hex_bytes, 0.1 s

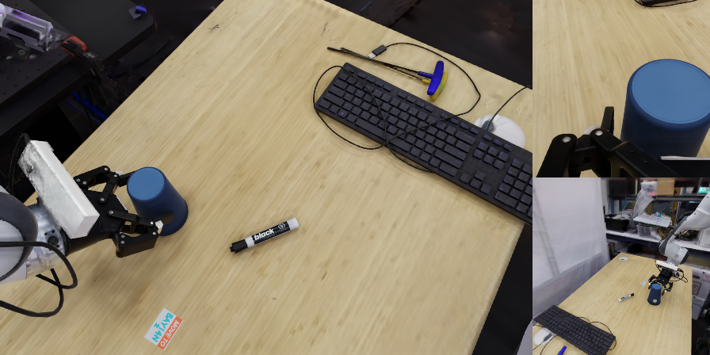R -186 619 285, 65 51 57, 64 3 -76, 87. Camera 696, -1 89 45, 100 1 0

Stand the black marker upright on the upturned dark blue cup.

8197FB7D3800800800000
